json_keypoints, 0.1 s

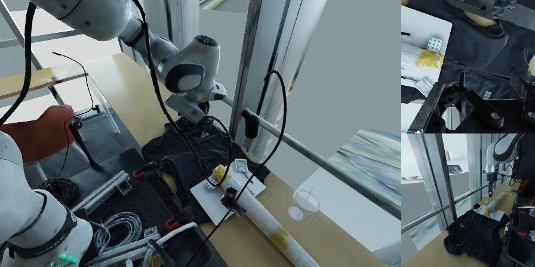R 509 77 304, -7 14 -99, -30 94 16, 75. Camera 210 -383 804, 43 58 -69, 81 -59 0
{"arm": {"points": [517.3, 60.2, 422.4, 523.1, 32.4, 296.4, 494.8, 122.2, 311.3]}}

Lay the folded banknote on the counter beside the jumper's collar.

{"arm": {"points": [550.6, 43.4, 397.3, 559.8, 14.3, 271.7, 523.8, 102.0, 285.2]}}
